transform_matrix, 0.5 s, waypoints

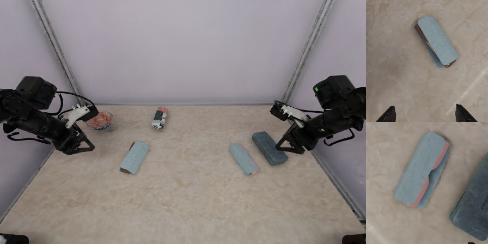R 296 -316 173, 35 37 -86, 71 -70 -1, 60. L 297 314 173, 36 -37 -86, -72 -70 0, 61. Camera -87 3 579, 76 0 -64, 0 -100 0
right matrix: 0.608 0.712 0.352 0.296 0.611 -0.703 0.365 -0.316 0.507 -0.007 -0.862 0.173; gripper: 0.060
left matrix: 0.598 -0.718 0.356 0.297 -0.617 -0.696 -0.367 0.314 0.511 0.000 -0.859 0.173; gripper: 0.061

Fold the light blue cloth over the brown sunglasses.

done
